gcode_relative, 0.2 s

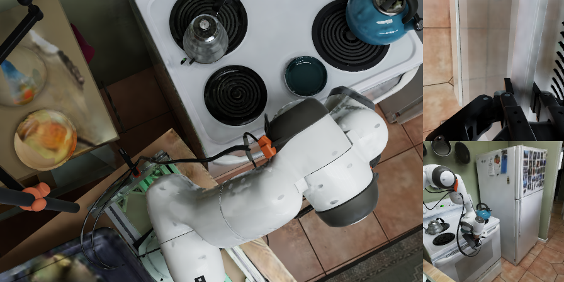R 482 -4 -82, 10 40 -91, 22 89 41, 21. Camera 58 -16 1229, 12 15 -98, 77 -64 0

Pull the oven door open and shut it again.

G91 G1 X-0.5 Y-0.1 Z-0.2 A0.0 B0.0 C0.0 S47.4
